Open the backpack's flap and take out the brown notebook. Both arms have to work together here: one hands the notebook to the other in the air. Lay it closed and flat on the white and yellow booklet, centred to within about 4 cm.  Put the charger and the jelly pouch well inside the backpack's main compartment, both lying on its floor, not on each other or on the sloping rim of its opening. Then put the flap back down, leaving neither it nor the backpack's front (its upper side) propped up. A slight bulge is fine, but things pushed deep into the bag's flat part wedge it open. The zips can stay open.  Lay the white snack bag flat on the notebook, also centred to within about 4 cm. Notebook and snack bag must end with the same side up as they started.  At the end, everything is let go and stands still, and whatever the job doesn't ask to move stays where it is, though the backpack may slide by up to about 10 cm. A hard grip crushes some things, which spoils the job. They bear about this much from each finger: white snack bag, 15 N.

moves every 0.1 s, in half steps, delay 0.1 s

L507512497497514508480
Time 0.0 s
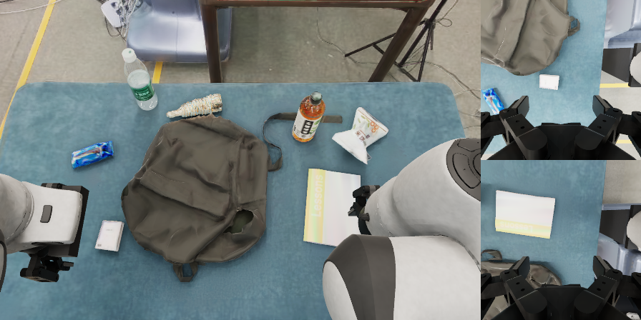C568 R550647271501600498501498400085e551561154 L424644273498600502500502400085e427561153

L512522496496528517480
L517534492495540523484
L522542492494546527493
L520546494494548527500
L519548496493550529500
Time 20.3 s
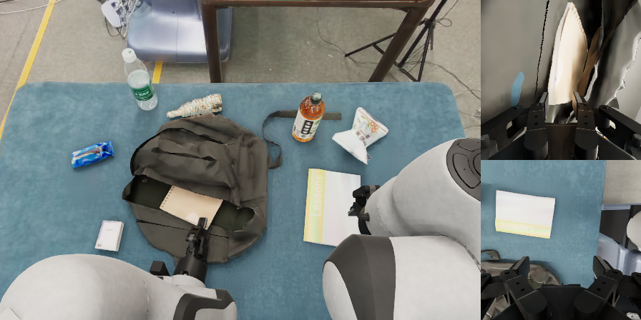C568 R550647271501600498501498400085e551561154 L474711291516544588492411545028e445567230

L499494516504500500476
L499494516504500500485
L499496513503500502489
L499498509502500501489
L500500507502500501490
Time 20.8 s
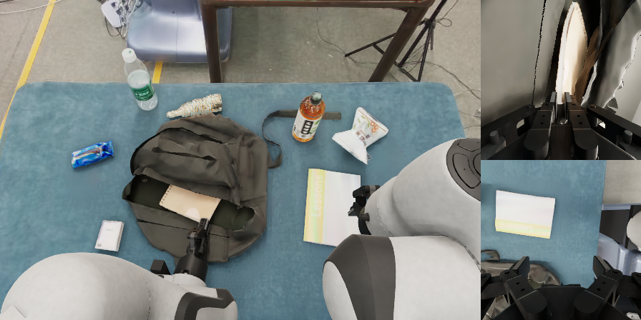C568 R550647271501600498501498400085e551561154 L474710293516542589491411544011e445567230

hold
hold
hold
hold
hold
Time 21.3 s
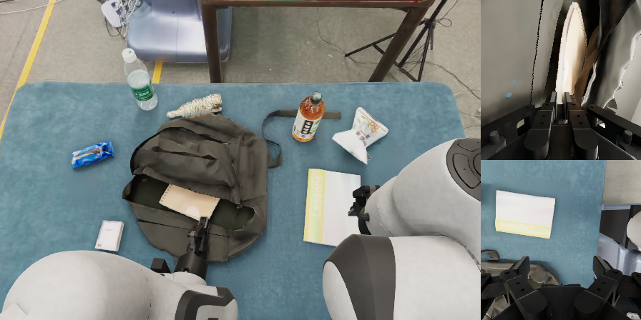C568 R550647271501600498501498400085e552561155 L474710294515542590492410543011e446567231

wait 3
R485500526503492509500 L498484492507500507490
R471500553505484518500 L496466483516500515490
R461502568507482523500 L494458480520498520490
R454504582505478529500 L496446462515494517490
R451506592504476531500 L495438445507490514490
R455506588503476528500 L497436438504490512491
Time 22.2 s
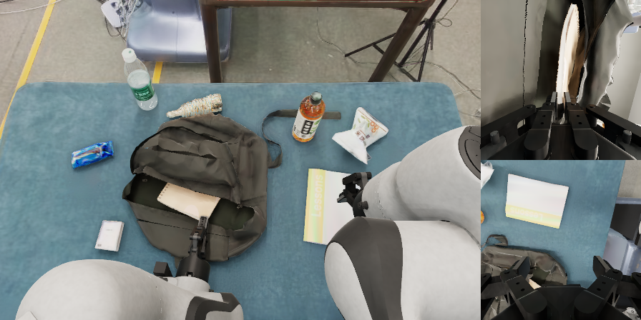C568 R546647277493600503508503400085e553559158 L474707293511536593498407536009e448567230

R454506594505476529500 L500424426497488508491
R452506597505474529500 L501420417491484503491
R456504591505476529500 L499420421487484501491
R454504594505476529500 L499416423487482499492
R453504598507476530500 L495414426488478497492
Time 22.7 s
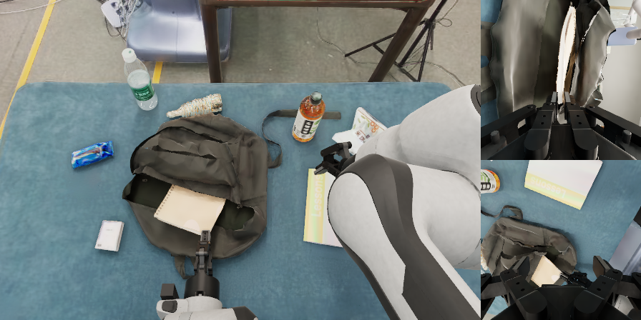C568 R537647292473596504522510403085e556554175 L477699282498541591499409541008e447560213

R457504593507476526500 L493418436489480498492
R457506596509476527500 L497416438489476495492
R455506600508474529500 L497418438487472494492
R459506590507476526500 L494426446490476494492
R457506589508474529500 L499422442488474492492
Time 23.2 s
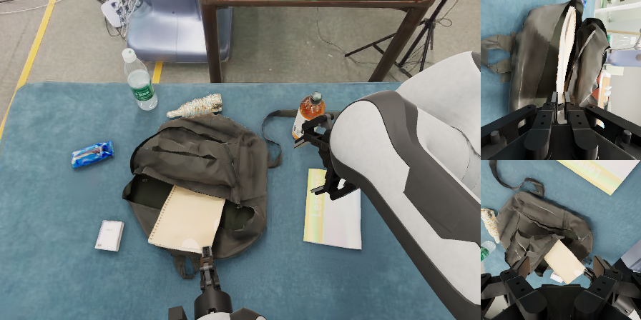C568 R528647307456590504533521408085e556553190 L479689271482551584490414550008e439554192

R454504587507470533500 L499420438487468491492
R455502578515470536500 L501408439485466493492
R460504569519472536500 L509396449490470494492
R473504549516480527500 L503412469497480493492
R480502535516484522491 L495408492507488497492
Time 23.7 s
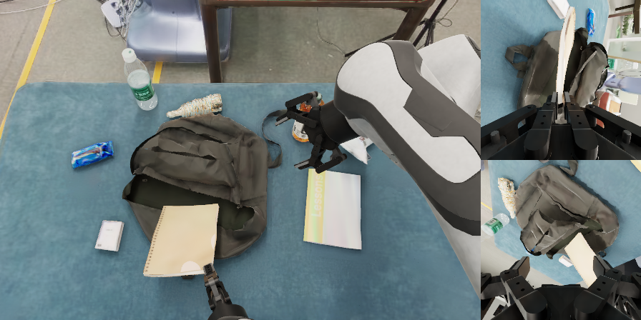C568 R520648319439579503541535416085e553554205 L482677260467561572477421557008e429554177

R483498527520486520491 L488406507512494500492
R483494522524486522494 L488396516514496504492
R489494517520490517500 L488416511512498503492
R491498511519490519495 L493418526516500501492
R488502507520490520495 L496420540519504500492
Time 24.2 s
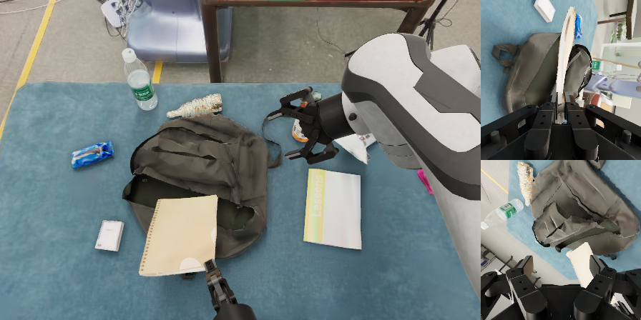C568 R517648323430572507543549424076e552555209 L483664262465559573476419554008e422555169

R488504504524490522495 L499416554521506501492
R490506501525490523495 L505424574524510499492
R491506496526490526495 L508434588525512497492
R492504495526490526495 L511448597525514495492
R496504495519492519500 L508468572519510493492
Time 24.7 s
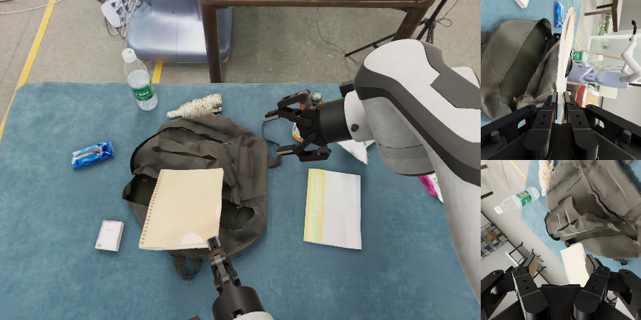C568 R514648324421560513539565435066e552556210 L485651273469550581480413546008e421556168

R498502496520492517495 L514480571517512492492
R495500497522492521495 L522484576518514490492
R492500495525492523500 L526482586519516489492
R496504495519494519500 L521486568515512488492
R499506494518494516495 L519488562512510489492
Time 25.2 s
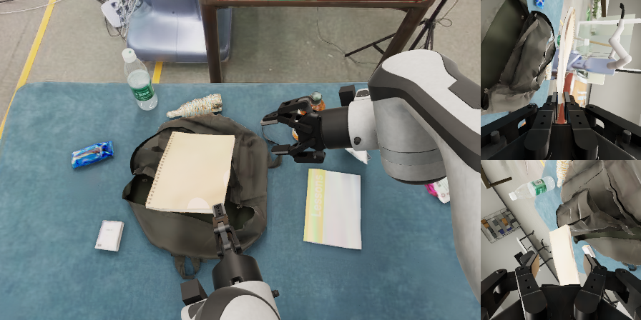C568 R512647323414549515534577446060e552556211 L488647287477541588483409538008e425555172

R498502496516494515495 L521488556512510489492
R497500498516496515500 L521486552512510489492
R498502499515496514500 L517486547511510490492
R501502498513496513500 L516488539508508491492
R501502498511498512500 L513488532508508491492
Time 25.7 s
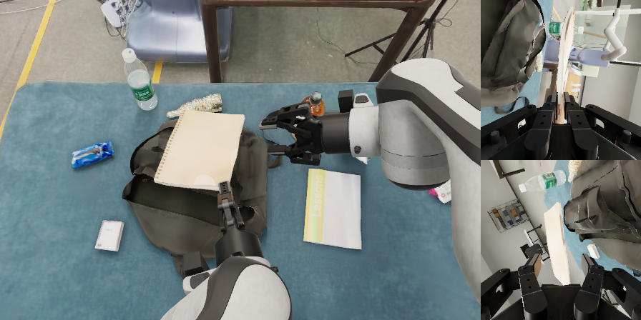C568 R511647323410541516530584454055e552556213 L490646297482537591483407534008e429554178

R503502499510498511500 L512488526508506491492
R503502499508498510500 L512488522506506490492
R503502499506498509500 L510490518505506492492
R497502498517496518495 L509490513505506492492
R493502496529492526495 L505490508504504493492
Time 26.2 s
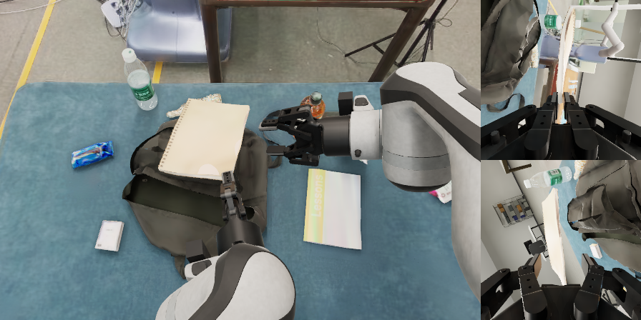C568 R510647322408537516527587459054e552557214 L492645301485534593484407532008e430553182

R495506497524494522500 L505490503503504492492
R503510499515496514500 L503490502503502492492
R503506502509500508500 L503490502503502492492
R502500504506500506500 L502490501503502492492
R502496504504500505500 L502490501504502493492
